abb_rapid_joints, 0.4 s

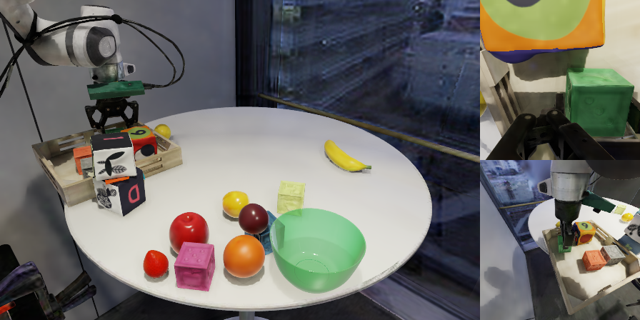R joints 25 34 13 -100 -6 133 -31, 529 399 43, -3 3 -100, -95 30 4, 63. Camera 185 -490 448, 60 64 -48, 72 -69 0
MoveAbsJ [25.0,34.2,12.7,-99.9,-6.4,133.1,-31.2], vmax, fine, tool0;
g_MoveTo 63.0;

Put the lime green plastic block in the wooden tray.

MoveAbsJ [25.3,28.2,12.1,-101.8,-6.7,129.8,-31.2], vmax, fine, tool0;
g_MoveTo 73.8;
